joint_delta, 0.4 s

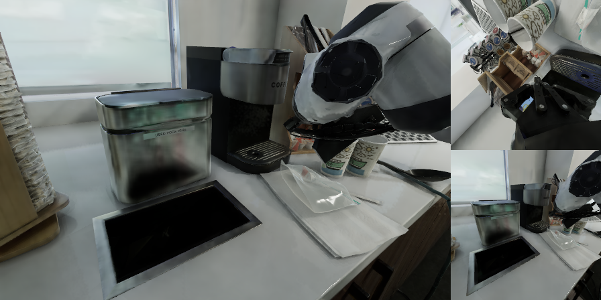R joints 51 9 -37 -130 -90 129 87, 623 -16 170, 60 -70 -38, 34 66 -67, 4. Camera 284 482 320, 73 -53 -42, -57 -82 5

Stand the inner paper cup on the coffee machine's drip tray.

R503515510516573443189514
